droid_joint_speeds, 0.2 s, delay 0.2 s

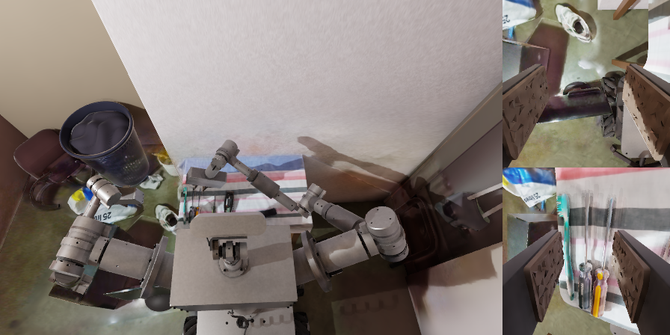R joints 154 -119 -106 -66 28 90 60, 367 177 108, 12 40 -91, 2 -91 -40, 32. L joints 87 85 -82 -137 -28 118 -39, 286 443 143, 17 0 -99, -2 -100 0, 50. Camera -191 -49 1241, 50 -1 -87, -3 -100 -1

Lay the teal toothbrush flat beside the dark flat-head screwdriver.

[-0.08, 0.37, 0.15, -0.29, 0.17, 0.43, -0.20, 0.36, 0.00, 0.00, 0.00, 0.00, 0.00, 0.00, 0.00, 0.37]
